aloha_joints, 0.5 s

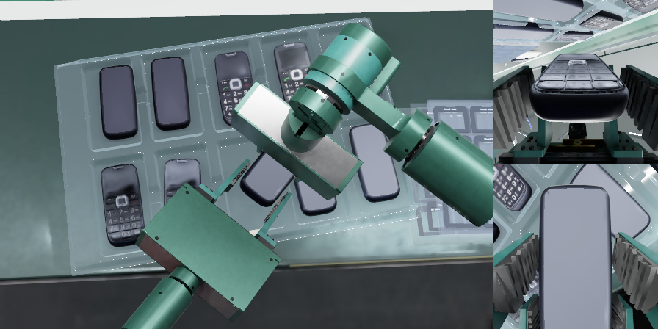R joints -55 97 53 -70 7 90 91, 428 -52 115, 25 5 -97, -60 -77 -20, 54. L joints 66 90 -7 -59 66 48 80, 389 -22 116, 79 -56 -26, 61 77 20, 60. Camera 25 6 1051, 39 -1 -92, -3 -100 0
[1.145, 1.574, -0.118, -1.029, 1.144, 0.838, 1.403, 0.74, -0.952, 1.685, 0.931, -1.228, 0.118, 1.579, 1.584, 0.68]

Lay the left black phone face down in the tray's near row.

[1.237, 1.474, -0.135, -1.231, 1.154, 0.897, 1.495, 0.89, -0.952, 1.685, 0.931, -1.228, 0.118, 1.579, 1.584, 0.54]
